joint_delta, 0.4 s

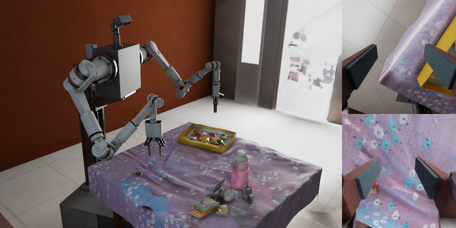R joints 133 -68 -121 -110 52 128 -51, 335 -243 88, 2 6 -100, 98 19 3, 49. L joints -121 -68 116 -107 -38 124 -50, 509 416 142, 0 1 -100, 23 -97 -1, 67. Camera 949 -1676 884, -32 88 -34, 94 34 0

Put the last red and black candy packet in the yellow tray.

R427626565412555505472501 L500500500500500500500501
